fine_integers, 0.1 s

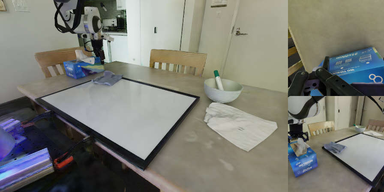R 703 432 60, 16 13 -98, -31 -94 -17, 88. Camera 38 -447 304, 72 53 -44, 59 -81 0
70336,43220,6035,-29398,4844,-1999,8837

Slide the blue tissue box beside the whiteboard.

69931,42502,7459,-29906,4597,-2037,8836
